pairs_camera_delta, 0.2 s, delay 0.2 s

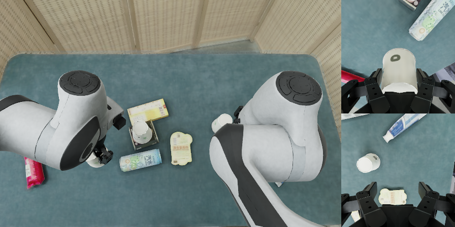R 192 76 659, -2 36 93, 1 93 -36, 72. L -227 115 680, -20 52 83, 76 62 -21, 60. Camera 870, 2 -35 -93

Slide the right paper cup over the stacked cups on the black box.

R: position x=+7 y=-33 z=+71 rotation rx=+0.0 ry=-0.2 rz=-0.5 grip=+1 | L: position x=+64 y=-45 z=+6 rotation rx=-1.4 ry=-0.7 rz=-0.7 grip=-1
